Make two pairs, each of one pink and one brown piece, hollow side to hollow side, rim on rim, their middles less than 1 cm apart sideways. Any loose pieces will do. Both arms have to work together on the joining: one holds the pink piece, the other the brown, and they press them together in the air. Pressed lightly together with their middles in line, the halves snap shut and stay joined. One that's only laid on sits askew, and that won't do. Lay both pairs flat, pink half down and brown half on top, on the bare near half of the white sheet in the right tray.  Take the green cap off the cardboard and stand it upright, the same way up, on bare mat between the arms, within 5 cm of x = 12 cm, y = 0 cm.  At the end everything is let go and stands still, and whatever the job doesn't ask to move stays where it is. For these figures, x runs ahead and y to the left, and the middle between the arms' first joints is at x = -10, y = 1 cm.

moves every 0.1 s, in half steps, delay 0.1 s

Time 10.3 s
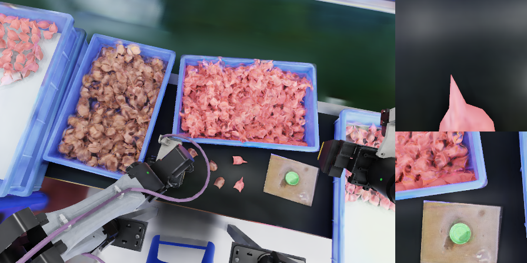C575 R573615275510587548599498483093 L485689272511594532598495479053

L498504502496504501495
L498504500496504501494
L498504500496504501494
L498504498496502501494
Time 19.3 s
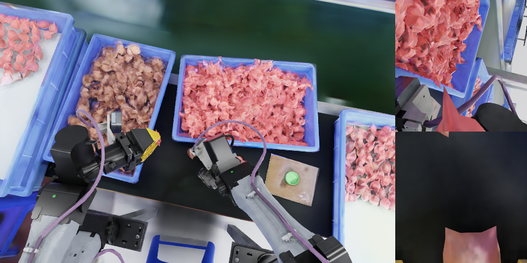C575 R506692273478595521570501572047 L476638287577536553523407530024

R505514505500508498500
R507512503499508496500
R508512499497508496495
R510514498497508494495
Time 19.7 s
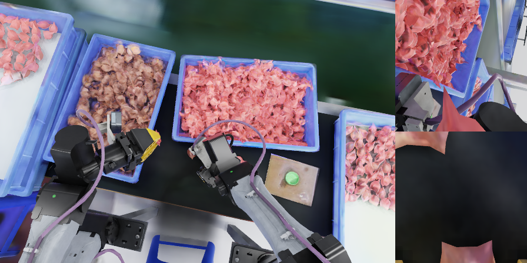C575 R506692275477595523570500571046 L476638287577536553523407530024

R509514496495508495494
R509512496495506495494
R509512494495506497494
R507512493495504497494
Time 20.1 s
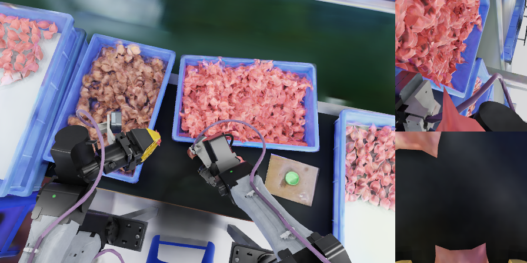C575 R506692275478595524571499571038 L476638287577536553523407530024

R507512493493504497494
R508512490493504497494
R508512490493504497494
R508512490493504495494
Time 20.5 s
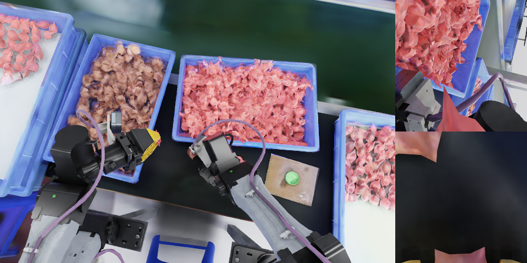C575 R506692276477594524571499571030 L476638287577536553523407530024

R508512488493504495494
R508512488493504495494
R510512488493502495494
R510512488493502495495
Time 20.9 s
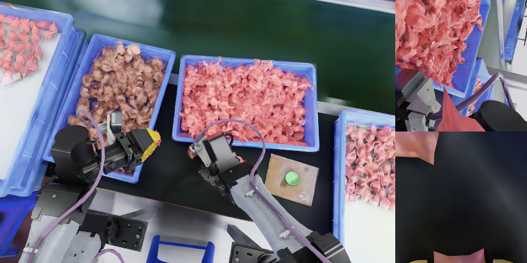C575 R506692276478594525572499570025 L476638287577536552523407530024

R508512486493502495495
R508512486493502495507
R510512486493502495500
R510512488493502495500
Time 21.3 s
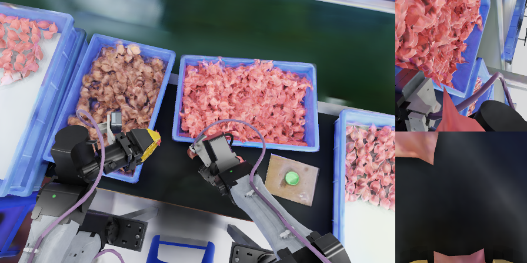C575 R506692276478594525572499570025 L476638287577536552523407530024

R508512488493502495500
R508512488493502495500
R510512488493502495500
R510512486493502495500
R508512488493502495500
R508506488493502495500
R510500486493502495500
R510486488493502495500
R508472490495502497500
R508460490495502497500
R509448492495502497500
R508434497499506508500
